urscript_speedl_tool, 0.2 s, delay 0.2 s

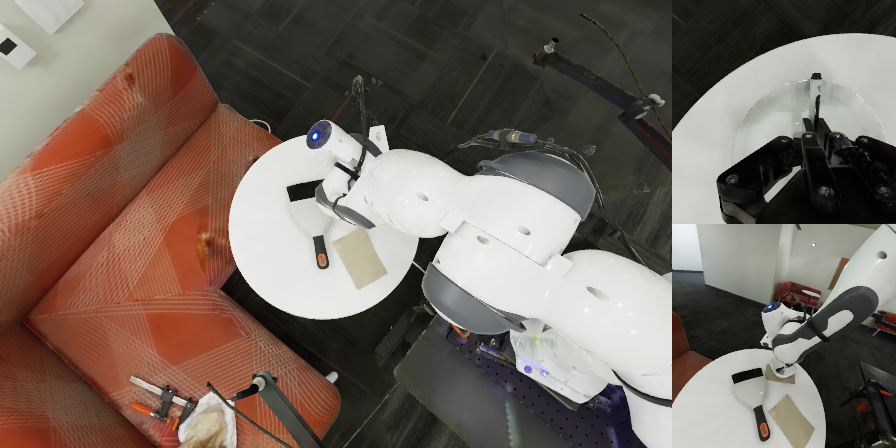R 113 936 355, 44 90 3, 13 -2 -99, 9. Camera 998, 0 97 23, 100 0 0

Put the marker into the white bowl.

speedl(in_tool([-0.004, -0.001, 0.001, 0.02, -0.01, 0.01]), a=5)
rq_move(255)
